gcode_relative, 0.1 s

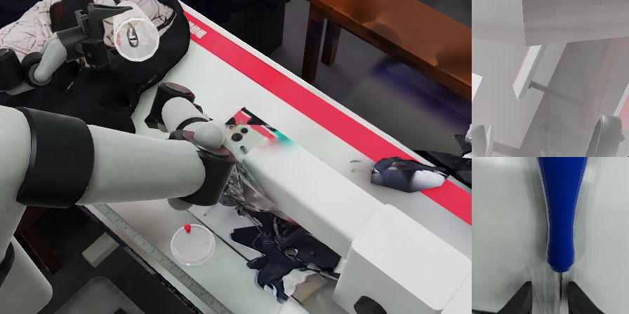R 410 -2 12, 0 -1 -100, 98 21 -1, 20. L 452 201 226, 93 -37 -7, -23 -41 -88, 69. Camera -10 -506 1034, 39 37 -84, 67 -74 -1

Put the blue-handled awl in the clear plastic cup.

T1 G91 G1 X0.5 Y0.4 Z0.2 A-0.1 B0.2 C-0.1 S19.1
T2 G91 G1 X0.0 Y0.0 Z0.0 A0.0 B0.0 C0.0 S67.2
